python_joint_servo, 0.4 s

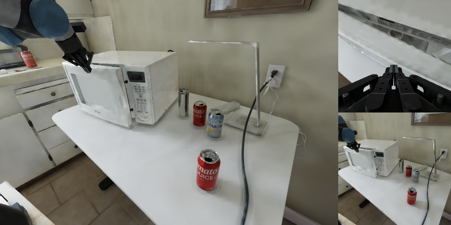R joints -168 -98 120 -139 -80 -20, 454 280 307, 40 27 -88, 57 -82 1, 1. Camera 153 -425 455, 66 56 -50, 62 -78 -5
arm.servo_j([-2.930, -1.705, 2.102, -2.432, -1.389, -0.358])
arm.gripper.move(0.001)

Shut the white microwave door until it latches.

arm.servo_j([-3.008, -1.711, 2.100, -2.399, -1.349, -0.433])
arm.gripper.move(0.000)
